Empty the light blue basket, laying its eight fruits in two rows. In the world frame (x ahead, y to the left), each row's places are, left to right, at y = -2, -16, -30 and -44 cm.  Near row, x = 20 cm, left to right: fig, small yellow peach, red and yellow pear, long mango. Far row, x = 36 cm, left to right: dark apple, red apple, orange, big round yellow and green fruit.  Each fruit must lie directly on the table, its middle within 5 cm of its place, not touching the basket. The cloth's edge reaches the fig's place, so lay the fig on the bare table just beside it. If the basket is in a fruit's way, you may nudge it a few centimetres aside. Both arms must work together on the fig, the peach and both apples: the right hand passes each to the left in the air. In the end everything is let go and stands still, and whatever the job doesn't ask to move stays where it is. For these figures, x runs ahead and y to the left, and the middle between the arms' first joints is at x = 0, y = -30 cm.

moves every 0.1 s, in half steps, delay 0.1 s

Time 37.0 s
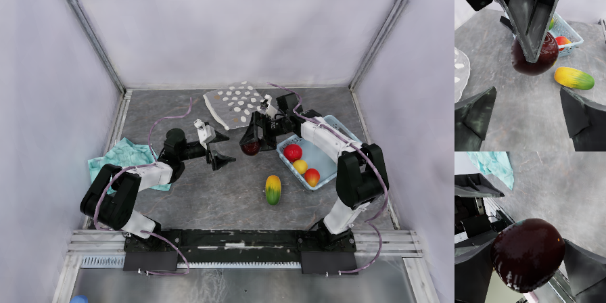C560 R517697370419558510559580509083 L501691372596501529529494405089

L520502500
L542502500
L568504503
L575506509
L568506517498492501500
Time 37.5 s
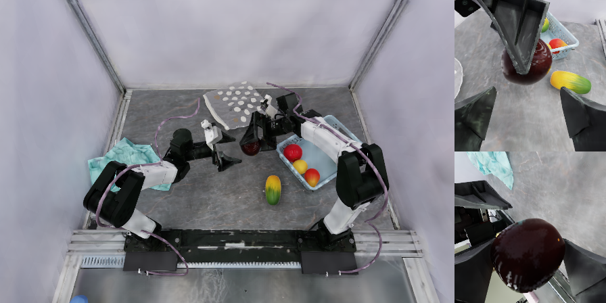C560 R517697370419558510559580509083 L508691370597501526526494404089

L540502519500490500500
L530500521500490500500
L525500521499492498500
L531502519
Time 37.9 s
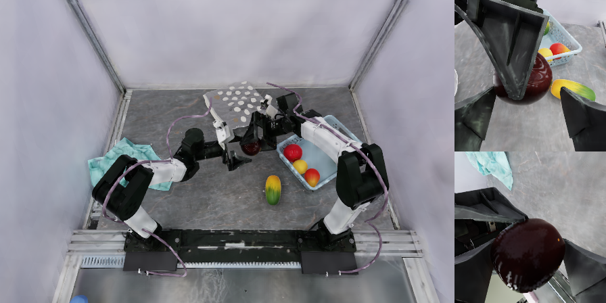C560 R517697370420559510559580509083 L516691372596502527527495404089

L529504515
L524502513
L519500513
L519500511
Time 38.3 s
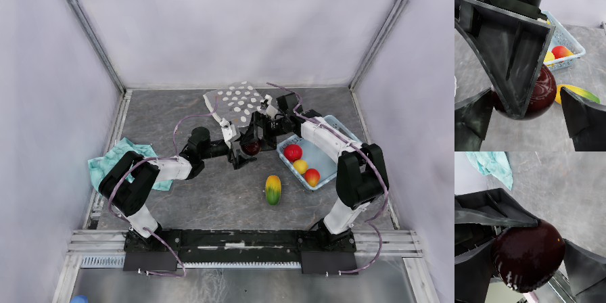C560 R517697370420559510559580509083 L520692373596502528528495404089

L519500511
L519500508
L513500509
L508502507
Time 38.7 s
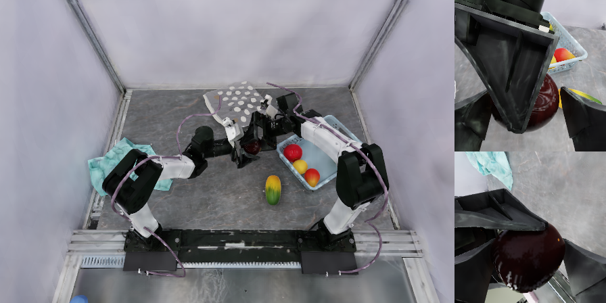C560 R517697370420559510559580509083 L523692374596502528528495404089

L503502505
L502502504
L502500504
L502500504
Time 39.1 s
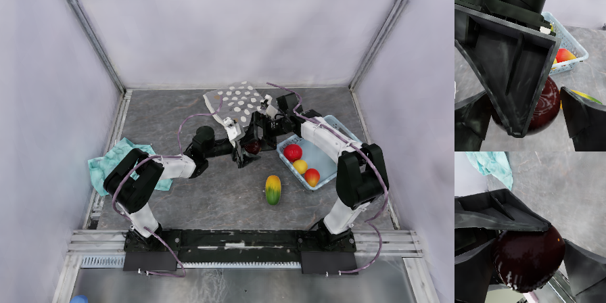C560 R517697370420559510559580509083 L523692374596502528528495404089

hold
hold
hold
hold
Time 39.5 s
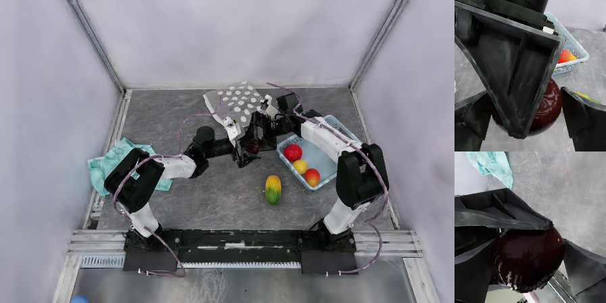C560 R517697370420559510559580509083 L523692375596502529529494405089

hold
hold
hold
L500500500501502502494
L500500500501500502494
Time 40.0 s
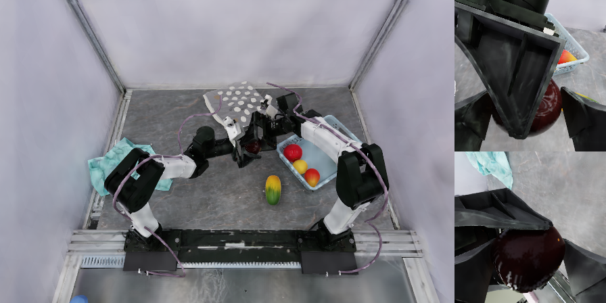C560 R517697370420559510559580509083 L523692375596501529529494405089

L500500500501500502488
L498504501501500502488
L499504498499500503488
L499504498498502501488
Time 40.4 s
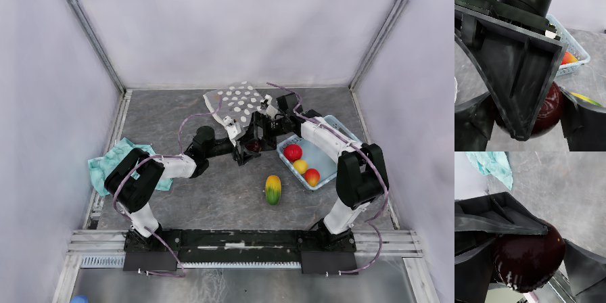C560 R517697370420559510559580509083 L523692375595501530530494405077

L499504498498502501488
L499504498498502501488
L499504498498502501504
L499504498
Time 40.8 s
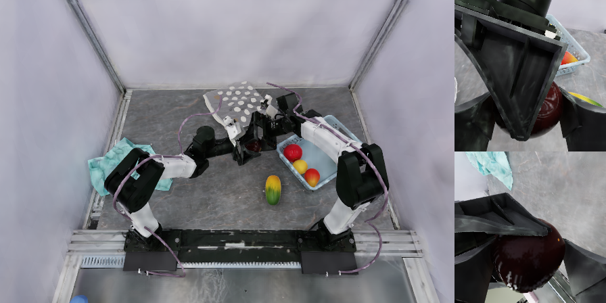C560 R517697370420559510559580509083 L523692375595501530530494405075

R500500500502500499514 L499504498
R500500500500500500507 L499504498
R500500500503500501506 L499504498
hold
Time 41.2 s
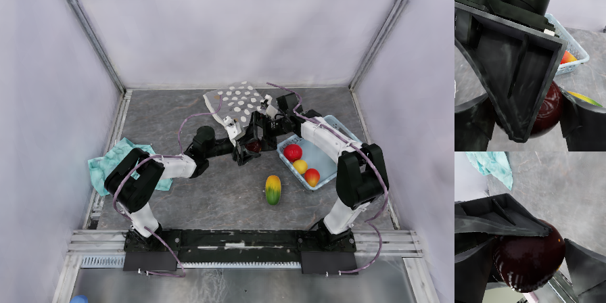C560 R517697370420559510559580509088 L524692375596501529529494405076

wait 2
R518484505
R537470509
R560456514504502494500 L471500494501500502500
R577446519507504486500 L441498488500498504500
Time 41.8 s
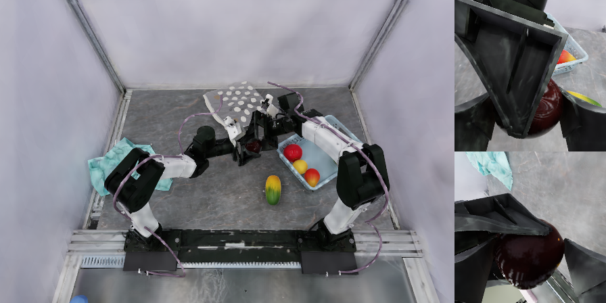C560 R519696371420558511559580510089 L524692374596502528528493404076

R564456509504502485500 L436496486
R562478500501502479500 L417496488500496509500
R562502495500504476500 L416494491502500513500
R571514500500508471500 L404508494498500519500
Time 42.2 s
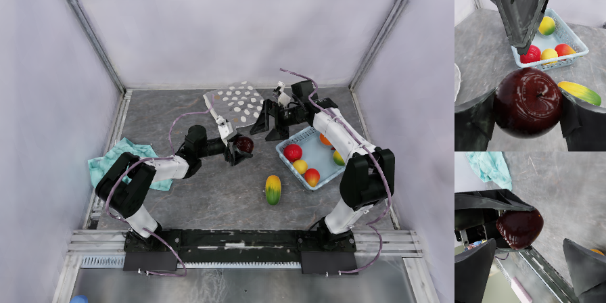C560 R527687375422560517563577514089 L515692375595504530530493405076

R563512501501508475500 L418516495495500518500
R562512506503508474500 L421524493494502520500
R562516509505506473500 L422532495491504522500
R568522512506508471500 L412532502491504524500
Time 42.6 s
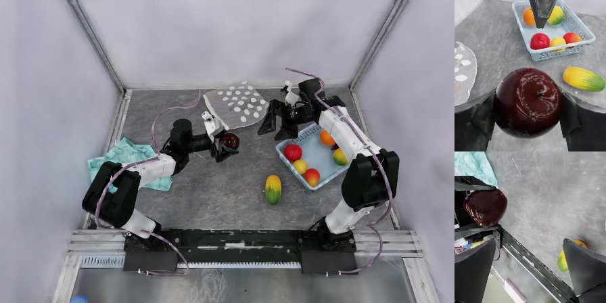C560 R535688376429567521570570514089 L503691377594511532532494406076

R561520511505508473500 L425518505495502518500
R562522510505508473500 L427506506499504516500
R564522509507508472500 L428504503499508516500
R572524512506510471500 L418502508498508519500
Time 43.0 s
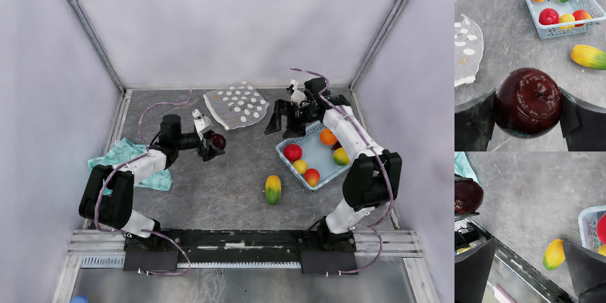C560 R542691379436572527577562515089 L490696381592522533535493407076

R562524509503508474500 L430500507499506516500
R562530506503508474500 L431510499497506517500
R564534505502508472500 L430522493491508518500
R572536508504510471500 L420526498489508519500
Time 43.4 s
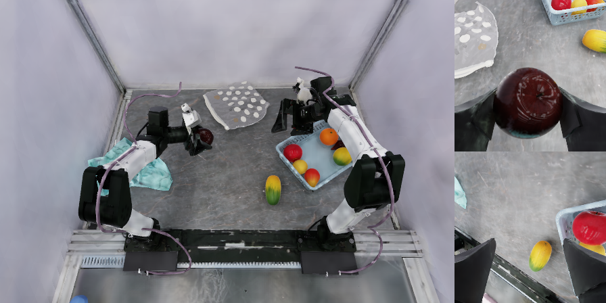C560 R550692382445576534583553516089 L479695385590529534536497407076

R563534508503508474500 L429522500490506516500
R564534509505508473500 L431524495490508516500
R564534514507508472500 L435526489487510515500
R571536515509510472500 L425524496488508517500
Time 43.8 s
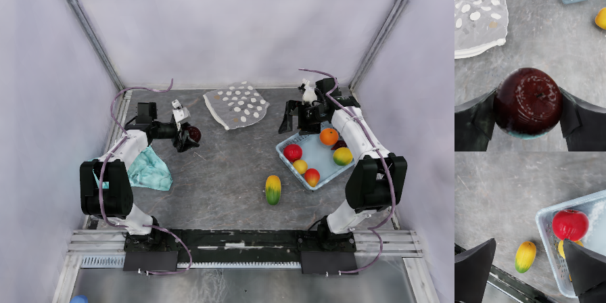C560 R557695383454580538588544515089 L467697389586538534537498407076

R564530514506510475500 L435520493490506511500
R565530516508510474500 L439532487488506512500
R568530517508510474500 L440544486489506514500
R573534519509510472500 L433556494489506519500
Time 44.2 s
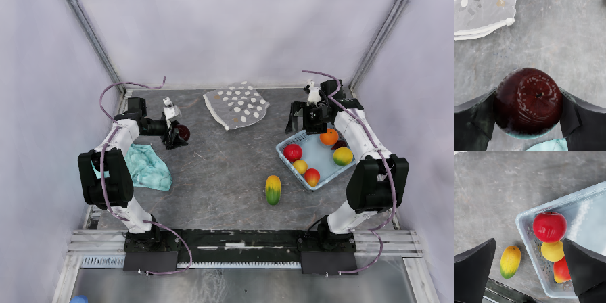C560 R565698386463582543593535513089 L456700393584544532537498407076

R564530514506510475500 L444548493490504516500
R568528517509510472500 L452560492491502518500
R573530519510510471500 L465568488491504518500
R577532519510510469500 L469576490491502518500
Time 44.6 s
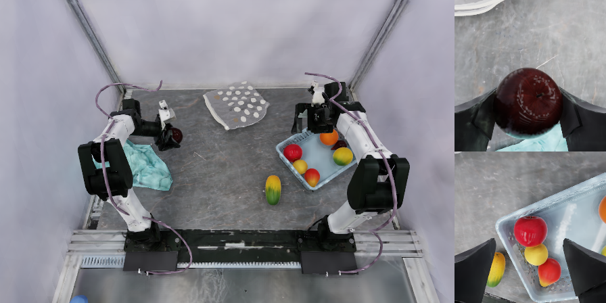C560 R572701388472583548596525512089 L448708395580551531537498407076

R592534525512514465500 L476590487489502519500
R600536528515514462500 L481594487490500520500
R582530523513512467500 L486578484492500517500
R584528524513512467500 L492570484494500512500
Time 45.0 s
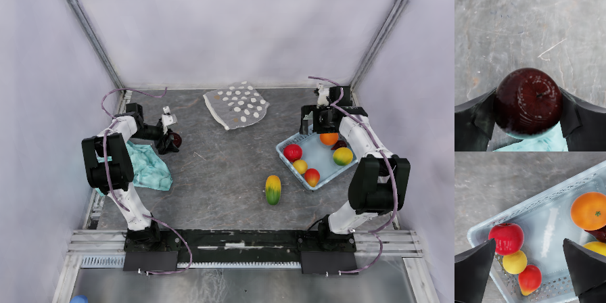C560 R582705391485582554599512509089 L445719395576558528536498407076

R579522527513512467500 L495558485496500506500
R579524527513512467500 L499552485
R563522517508512474500 L500542482
R558522515507510477500 L502534481
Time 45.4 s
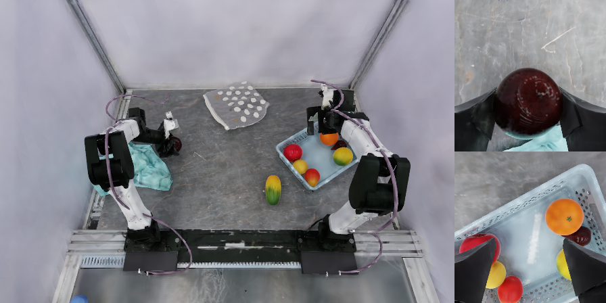C560 R591707394497579561600500506089 L444726395574561529537499407076

R553522513504510480500 L502526481
R551526509502510481500 L503524479494502501500
R547528506500510482500 L502526477492502502500
R545530505499510485500 L503526474491502500500
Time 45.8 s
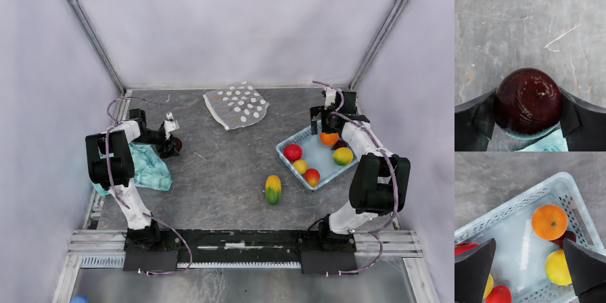C560 R596707397503576565600493503089 L443727396574561530537500407076

R541532503498508486500 L503524474492502502500
R541532503498510486500 L503524474494502501500
R539534504498508486500 L503522474494502501500
R536536501497508488500 L503522474491502500500
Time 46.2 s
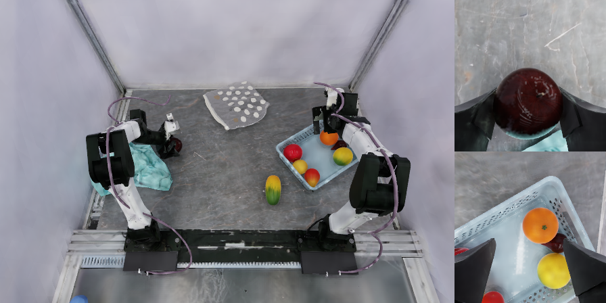C560 R599708398508574567599488502089 L443728396574561529537500407076

R530534499494508492500 L504520476491500500514
R527534496492508493500 L504520476491500500514
R522534496490508494500 L504516476494500501512
R520532495490506494500 L504516476493502499500
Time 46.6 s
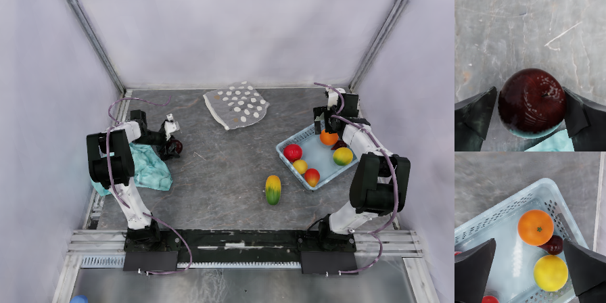C560 R601708398510572568599486501089 L443729396574561529537500407088

R518532496491506495500 L502514477493502499500
R518532496491506495500 L502506486
R515528495494506496500 L501504488
R514518496496504495500 L501504488
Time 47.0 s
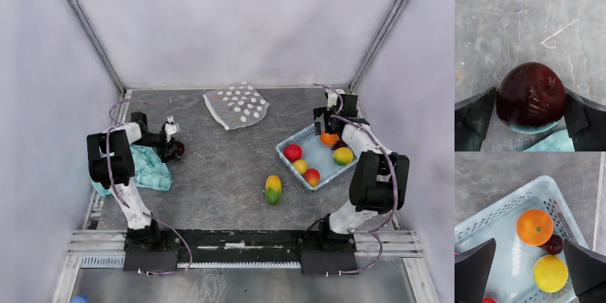C560 R602710398511574566599485500089 L444731394574561528537499407088

R507508497 L501500493
hold
hold
hold
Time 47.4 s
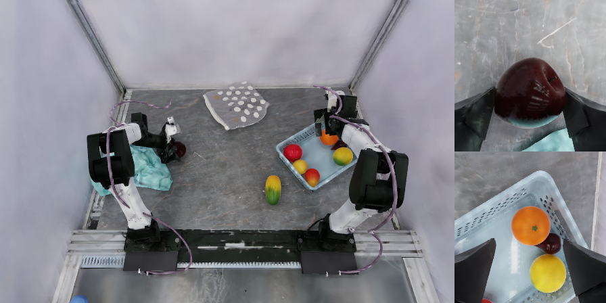C560 R603712398514574565599483499089 L444731393574561527536498407088

hold
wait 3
R506520508495504503500 L499472503
R512540516490510502500 L499448503
R518564520486514502500 L500418504
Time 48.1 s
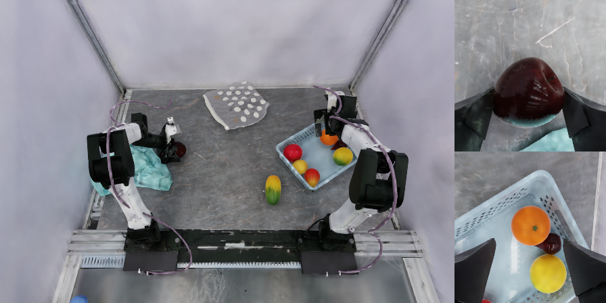C560 R603714398514575564599483499089 L444731392574562526536496407088

R521564526486516502500 L499392512505498502500
R522546527492518502500 L498384514510498502500
R518514529501516502500 L498410510507498501500
R515506528507512501500 L499430503
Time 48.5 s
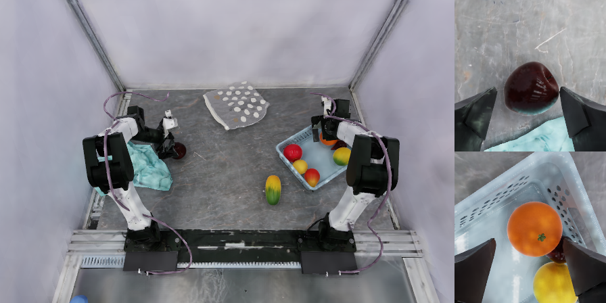C560 R605728398516583553598483497089 L444720393574561527536497407088

R515502526509508500500 L500444500
R513506527509506500500 L501442502
R512512521507506501500 L499440507
R510512517507506501500 L500440509505500502500
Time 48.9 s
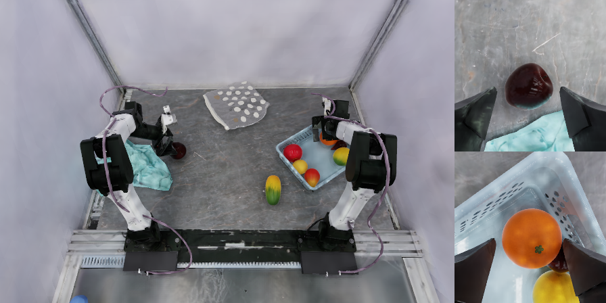C560 R607731400518582554598483494089 L444715393574562525536495407088

R509508514507506501500 L500444509505500502500
R507510510505504502500 L499448507507500501500
R505514506 L501452506507498501500
R504518505 L501452506507498501500
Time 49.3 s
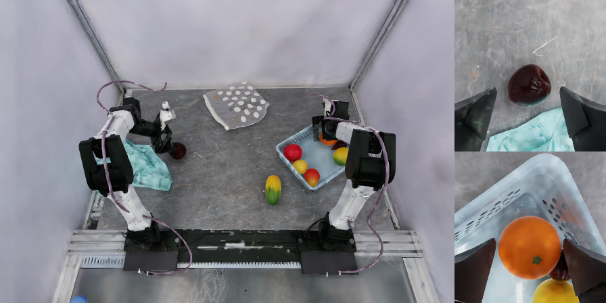C560 R608732402518581556598482493089 L444711393574562525536494407088

R502516504 L500452509508498503500
R501510502 L499456512510500502500
R499504503 L500464509508500503500
L500468509508500503500
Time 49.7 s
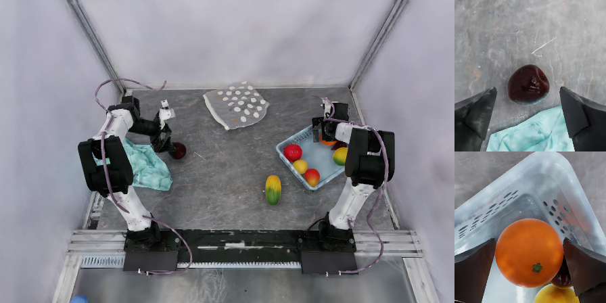C560 R609735402519581556598483493089 L444709393574562525536494407088

L500470509508498503500
L499470512510498502500
L501472511510500502500
L502480508507500501500
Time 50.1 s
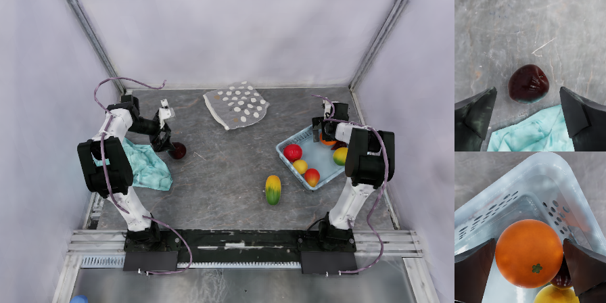C560 R609735402519581556598482493089 L443707393574562526536496407088

L503492505
hold
L504506498
L501506497
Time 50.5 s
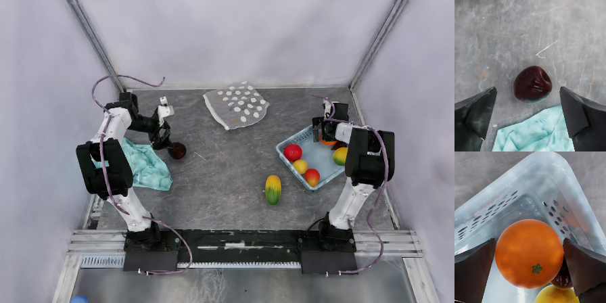C560 R609735402519581556598483492089 L444704394574562528536499407088

L501506497
L499506498
L499504498
L499504498
L499504498
L499504498
L500504500
L500504500
L500504500
L500504500
L499504498
L499504498
L499504498
L500504500
R500498500499500498494 L499504498
R500498500499500498494 L499504498
R500498500500500500488 L499504498
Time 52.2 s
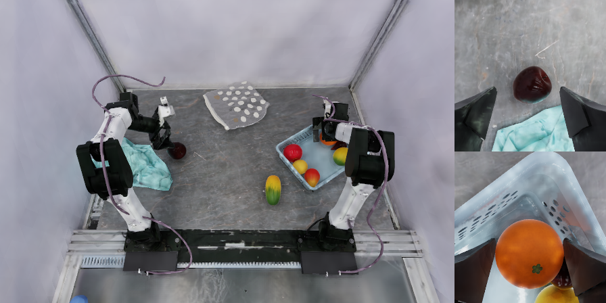C560 R609735402519581556598483491086 L444704394574562528536499407089

R500498500500500500488 L500504500
R500498500500500500488
R500500500500500500488
R500500500500500500488
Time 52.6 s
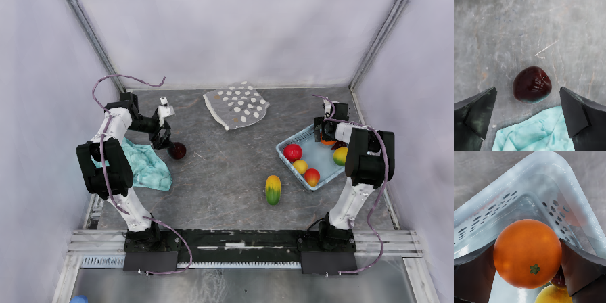C560 R609735402519581556598483491075 L444704394574562528536498407089

R500498500500500500488
R500500500500500500504
hold
R492468497
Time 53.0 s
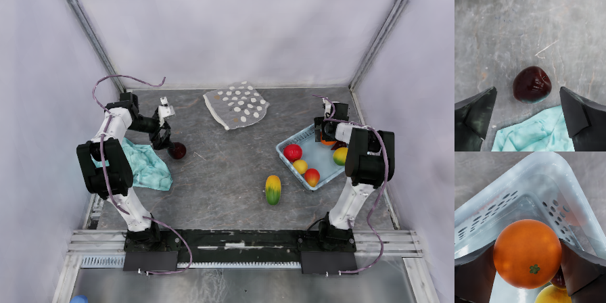C560 R609735402519581556598483491073 L444704394574562527536498407089

R485436492
R475392485
R467348482
R441328479509500500500
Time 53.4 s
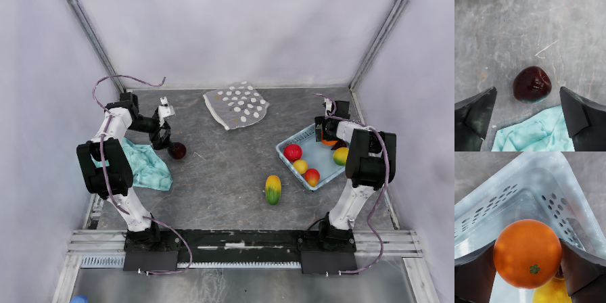C560 R608730400518583553598484492073 L444704394574562527536498407089

R417338470510500502500
R403396458
R402446451497504504500
R409478452496506502500
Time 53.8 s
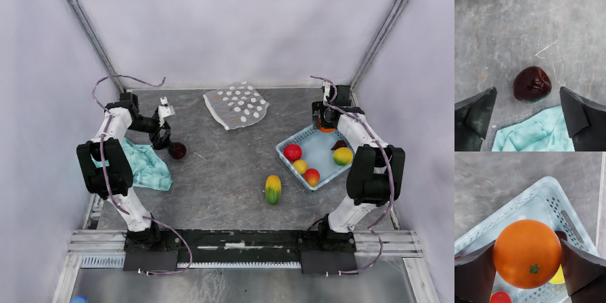C560 R596707400515578560599486494074 L444704394574562527536498407089

R438488463498508501500
R439488465502510499500
R437490466502510499500
R424494461502510499500
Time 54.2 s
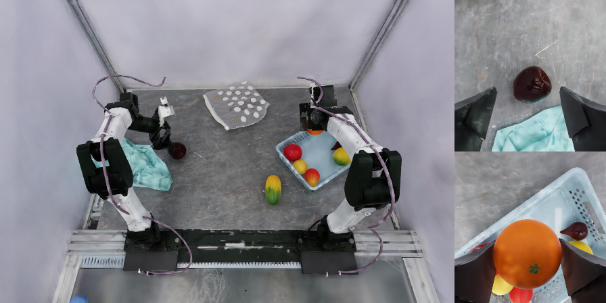C560 R584705396514580559599487494074 L444704394574562527536498407089

R434496467502506499500
R437496466504508500500
R442494466506510499500
R429494463506510499500
